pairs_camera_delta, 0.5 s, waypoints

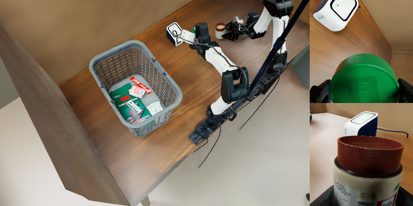R 437 -457 1520, -99 6 11, -1 -88 47, 66. L 222 -362 1266, -1 -52 86, 23 -84 -50, 67. Camera 1194, -1 -46 -89

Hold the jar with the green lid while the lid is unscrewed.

R: position x=+4 y=+11 z=+16 rotation rx=-0.9 ry=-1.0 rz=-1.0 grip=-40 | L: position x=+23 y=+10 z=-8 rotation rx=+16.0 ry=-6.2 rz=+18.8 grip=-11
